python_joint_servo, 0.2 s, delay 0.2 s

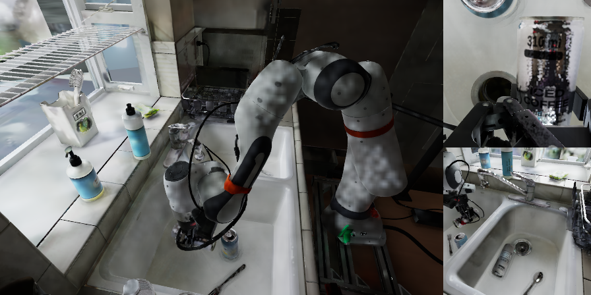R joints 5 26 18 -122 -16 144 40, 513 218 -112, -4 -4 -100, 11 99 -5, 57. Camera 308 615 666, 19 -74 -64, -97 -25 0
arm.servo_j([0.081, 0.448, 0.318, -2.134, -0.275, 2.516, 0.706])
arm.gripper.move(0.057)

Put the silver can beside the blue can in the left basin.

arm.servo_j([0.060, 0.723, 0.249, -2.041, -0.373, 2.725, 0.570])
